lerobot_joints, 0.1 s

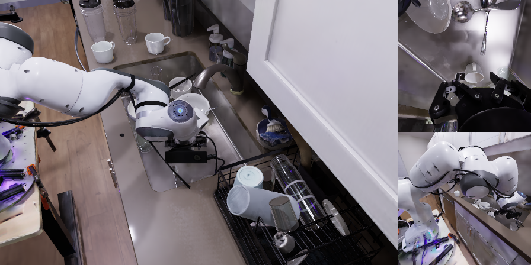R joints -57 62 40 -92 -16 141 -88, 654 -198 -76, 16 38 -91, -93 38 -1, 88. Camera 404 -938 805, 26 65 -72, 93 -38 0
{"j1.pos": -57.5, "j2.pos": 61.6, "j3.pos": 40.0, "j4.pos": -91.8, "j5.pos": -16.5, "j6.pos": 141.2, "j7.pos": -88.3, "grip.pos": 100}

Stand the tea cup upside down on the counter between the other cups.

{"j1.pos": -57.6, "j2.pos": 60.7, "j3.pos": 40.4, "j4.pos": -92.5, "j5.pos": -17.0, "j6.pos": 139.4, "j7.pos": -89.9, "grip.pos": 100}
